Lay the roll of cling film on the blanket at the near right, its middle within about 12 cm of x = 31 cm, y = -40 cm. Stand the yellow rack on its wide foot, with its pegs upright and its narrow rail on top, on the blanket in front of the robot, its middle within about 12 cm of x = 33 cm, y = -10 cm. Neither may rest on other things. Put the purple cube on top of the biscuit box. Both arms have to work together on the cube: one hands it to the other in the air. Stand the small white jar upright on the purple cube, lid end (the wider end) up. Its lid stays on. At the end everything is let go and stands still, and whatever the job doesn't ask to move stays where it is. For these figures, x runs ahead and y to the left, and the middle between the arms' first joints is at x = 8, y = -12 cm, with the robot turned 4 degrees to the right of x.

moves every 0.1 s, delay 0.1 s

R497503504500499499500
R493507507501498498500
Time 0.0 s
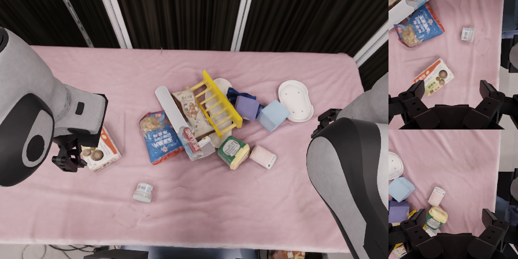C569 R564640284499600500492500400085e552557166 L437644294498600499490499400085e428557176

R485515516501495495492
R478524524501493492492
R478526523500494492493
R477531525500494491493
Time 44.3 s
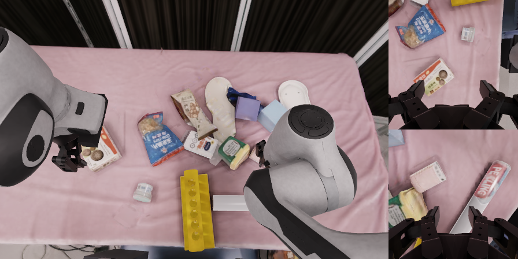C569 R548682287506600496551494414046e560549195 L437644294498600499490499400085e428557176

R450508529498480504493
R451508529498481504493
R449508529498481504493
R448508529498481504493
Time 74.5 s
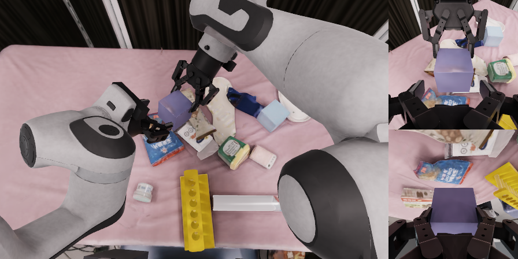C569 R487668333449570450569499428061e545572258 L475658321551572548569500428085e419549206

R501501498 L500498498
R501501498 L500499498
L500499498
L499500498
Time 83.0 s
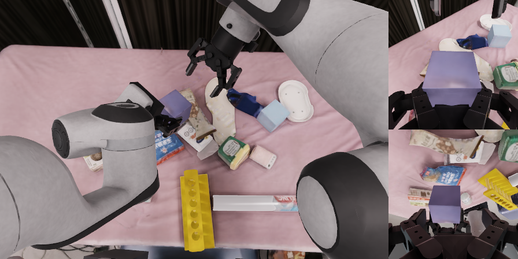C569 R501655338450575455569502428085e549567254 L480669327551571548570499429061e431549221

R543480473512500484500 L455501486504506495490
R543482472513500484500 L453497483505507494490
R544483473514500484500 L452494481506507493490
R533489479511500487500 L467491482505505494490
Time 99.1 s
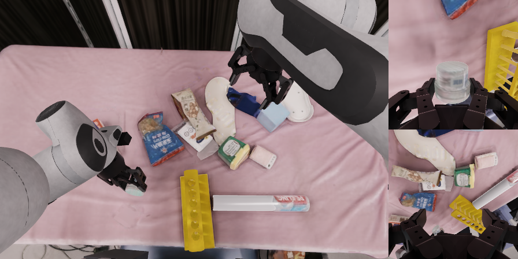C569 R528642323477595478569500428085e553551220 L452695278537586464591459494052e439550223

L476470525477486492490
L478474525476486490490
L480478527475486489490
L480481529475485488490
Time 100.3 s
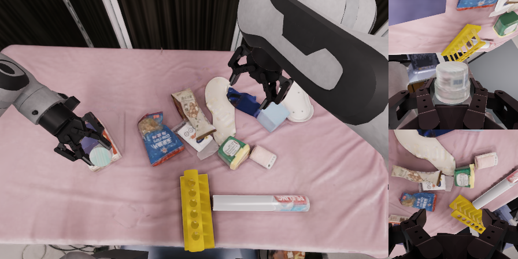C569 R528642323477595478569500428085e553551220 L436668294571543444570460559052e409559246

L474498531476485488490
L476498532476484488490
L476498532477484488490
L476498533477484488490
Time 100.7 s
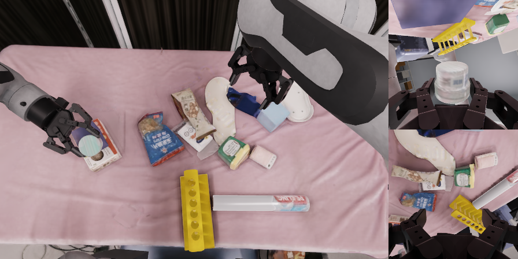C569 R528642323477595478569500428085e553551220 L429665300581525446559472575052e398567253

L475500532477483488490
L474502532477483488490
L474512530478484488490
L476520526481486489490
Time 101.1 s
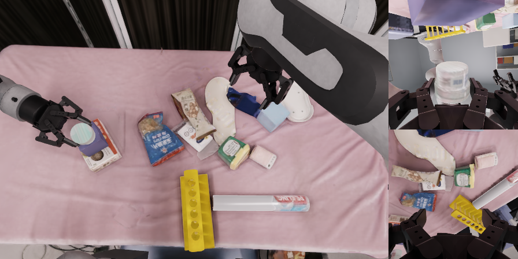C569 R528642323477595478569500428085e553551220 L423662308590505457543489589052e389576258

L480523522486489490490e473542516
L486525516491493492490e479537515
L491523512495496494490
L495522510497497496490
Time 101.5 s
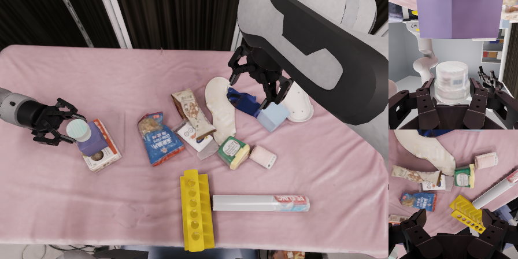C569 R528642323477595478569500428085e553551220 L419667312594495466534499594052e384584261

L497519510498498497490
L497517509499498497490
L497518509499498498490
L496519508499498498490
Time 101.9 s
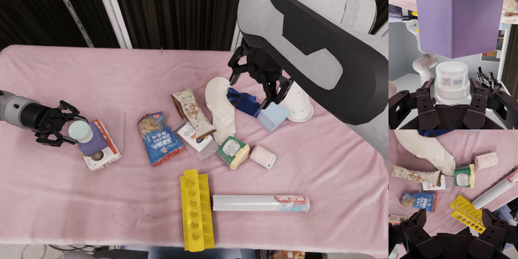C569 R528642323477595478569500428085e553551220 L419670312594493466534500594052e382587263

L496521508
L496519508
L496517507
L496515507
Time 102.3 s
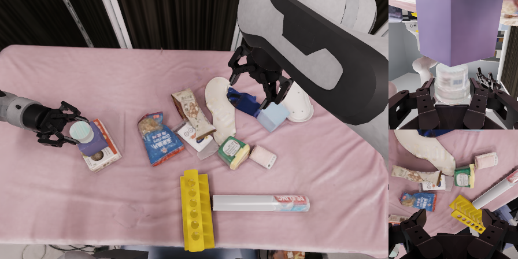C569 R528642323477595478569500428085e553551220 L419672312594492466534501594052e382589264

L496514507
L496513507
L496513506
L497512506
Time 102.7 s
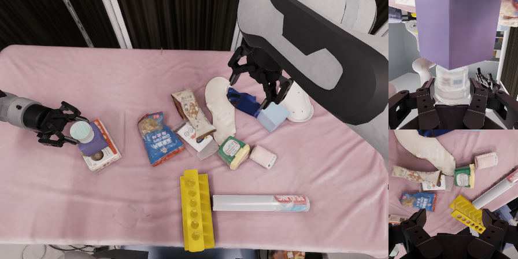C569 R528642323477595478569500428085e553551220 L419673313594492466534501594052e382589264

L498509504
L499505503
hold
L500497501
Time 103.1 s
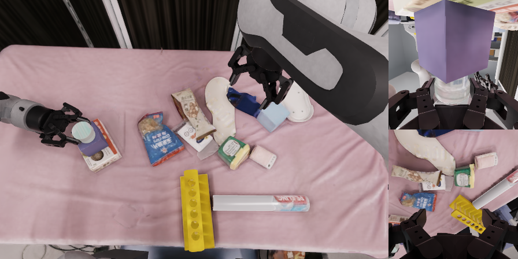C569 R528642323477595478569500428085e553551220 L418676314594491467533501594052e380593265

L500496500
L500496500
L500496499
L501496499
L501496499
L501497499
L500497499
L500497499
L500497498
L500497498
L500498498
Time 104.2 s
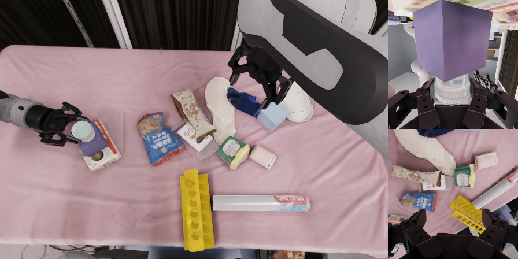C569 R528642323477595478569500428085e553551220 L418676315594491468533500595052e380593265

L501498498
L502499498
L502499498
L501500498
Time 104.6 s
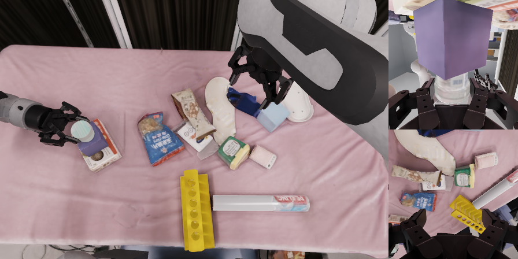C569 R528642323477595478569500428085e553551220 L418676314594491468532500595052e380593265

hold
hold
hold
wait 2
L500500501501500500525
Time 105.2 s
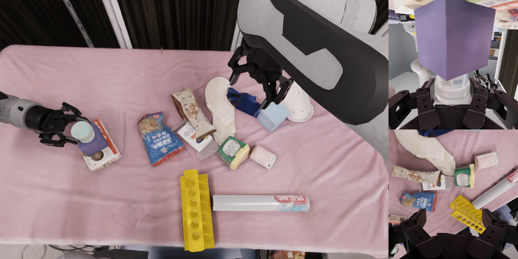C569 R528642323477595478569500428085e553551220 L418676314594491468532501595052e380592265

L500500501501500500525
L500501501501500500525
L500501500501500500517
L500501500500500500505
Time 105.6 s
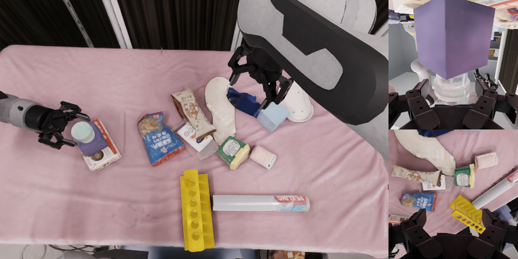C569 R528642323477595478569500428085e553551220 L418675314594491468532500595074e380592265

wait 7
L496501501
L492500503
L480497507
L469495511
L456486515
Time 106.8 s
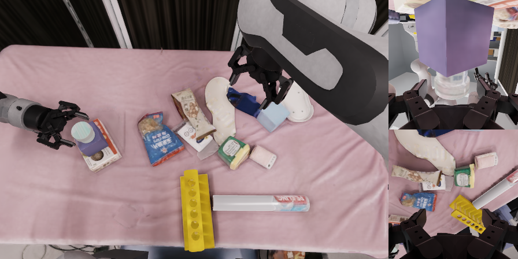C569 R528642323477595478569500428085e553551220 L416675315594491468532500595076e380592264

L447480518
L447470519
L450462519
L465473515
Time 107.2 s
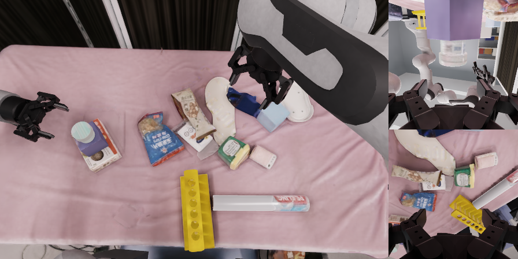C569 R528642323477595478569500428085e553551220 L403666318595492469531499595076e377594263

L480487511
L491500508
L497505506
L498506505498501498500
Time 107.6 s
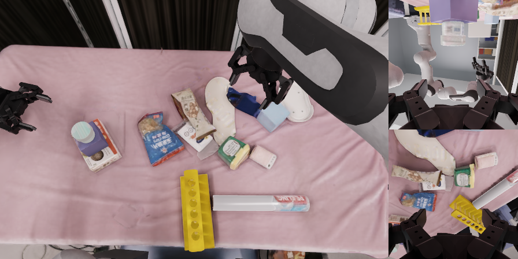C569 R528642323477595478569500428085e553551220 L397659320595493469531499595076e376594262

L498505505
L498504505
L498503504
L499501503
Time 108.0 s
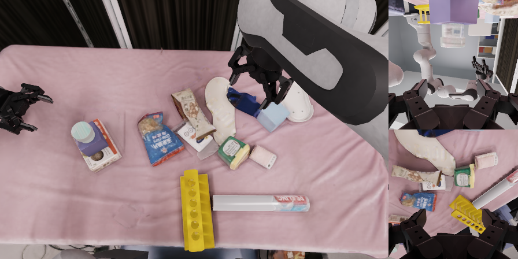C569 R528642323477595478569500428085e553551220 L397661321594491469532500595076e375596262

hold
L500498500
L500498499
L501498499
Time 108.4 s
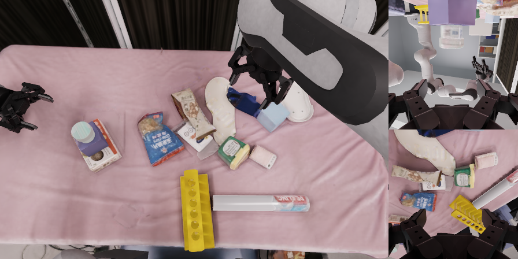C569 R528642323477595478569500428085e553551220 L396661322594491468532500595076e375598263

L501499498
L501499498
L501499498
L501499498
L501499498
L501499498
L501499498
L501499498
L501499498
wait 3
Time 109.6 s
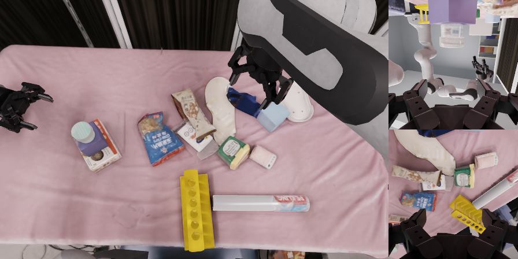C569 R528642323477595478569500428085e553551220 L397660322594491468532500595076e375597263

hold
hold
L500502501
L500502501
hold
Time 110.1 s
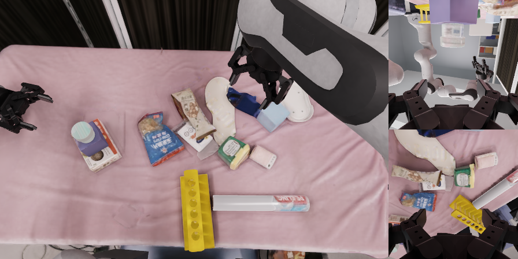C569 R528642323477595478569500428085e553551220 L397660321594491468532501595076e375597263

hold
hold
hold
hold
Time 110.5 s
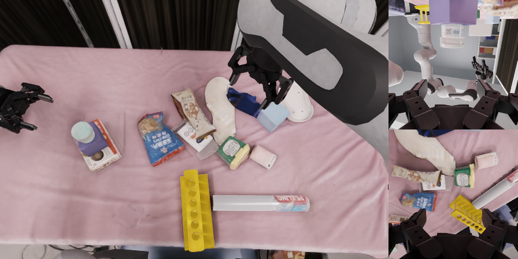C569 R528642323477595478569500428085e553551220 L397661321594491468532501595076e375597263

hold
hold
hold
hold
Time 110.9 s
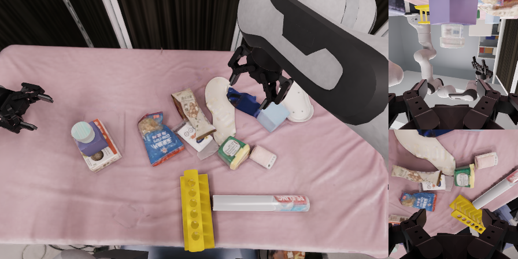C569 R528642323477595478569500428085e553551220 L397661322594491468532501595076e375597263

hold
hold
hold
hold
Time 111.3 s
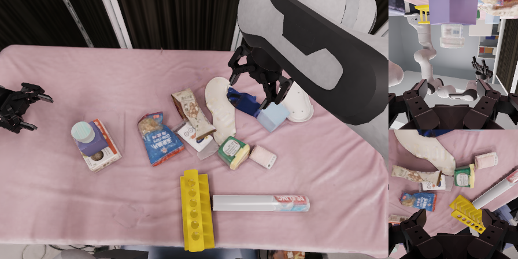C569 R528642323477595478569500428085e553551220 L397661322594491468532501595076e375597263

done
